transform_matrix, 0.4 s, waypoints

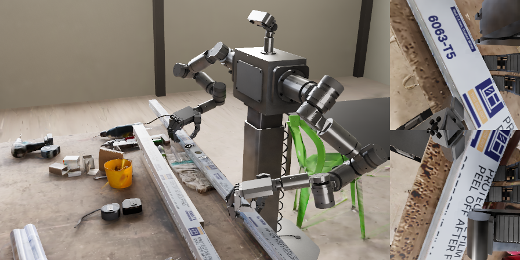R 271 -341 42, -2 7 -100, -97 25 3, 44, tips -59 -63 139, -71 -119 138, -42 -126 131, -6 -90 63. L 296 438 38, -14 -4 -99, 99 2 -14, 44, tips -58 79 131, -65 136 125, -33 139 122, -11 105 32. Camera 943 1678 861, -32 -88 -34, -94 34 0
right matrix: -0.256 -0.967 -0.017 0.271 -0.965 0.254 0.068 -0.341 -0.061 0.033 -0.998 0.042; gripper: 0.044; thumb: -0.059 -0.063 0.139; index: -0.071 -0.119 0.138; middle: -0.042 -0.126 0.131; ring: -0.006 -0.090 0.063
left matrix: -0.028 0.990 -0.137 0.296 0.999 0.022 -0.041 0.438 -0.038 -0.138 -0.990 0.038; gripper: 0.044; thumb: -0.058 0.079 0.131; index: -0.065 0.136 0.125; middle: -0.033 0.139 0.122; ring: -0.011 0.105 0.032

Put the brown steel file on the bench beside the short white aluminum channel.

right matrix: -0.265 -0.964 -0.010 0.253 -0.963 0.264 0.060 -0.342 -0.056 0.026 -0.998 0.041; gripper: 0.050; index: -0.074 -0.125 0.141; middle: -0.047 -0.136 0.136; ring: -0.006 -0.090 0.064
left matrix: -0.030 0.991 -0.132 0.269 0.999 0.024 -0.043 0.439 -0.039 -0.133 -0.990 0.037; gripper: 0.038; thumb: -0.058 0.080 0.131; index: -0.065 0.137 0.125
